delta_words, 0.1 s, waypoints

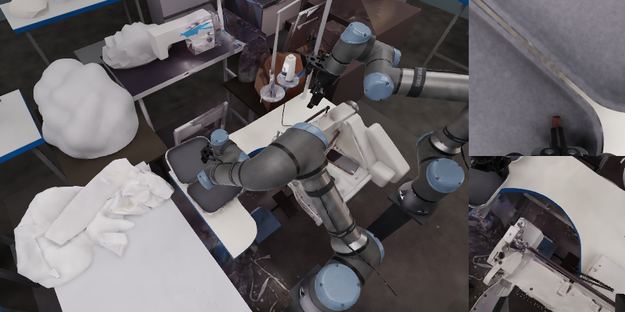R 300 753 812, -25 97 7, 30 1 95, 87. L -65 1178 742, 2 100 7, 20 -7 98, 1. Camera 1201, -1 81 58, 100 1 0

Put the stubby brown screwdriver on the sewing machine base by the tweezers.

R right 0 tipaway 0 open 1 L right 1 up 11 tipnear 3 tipleft 1 open 20
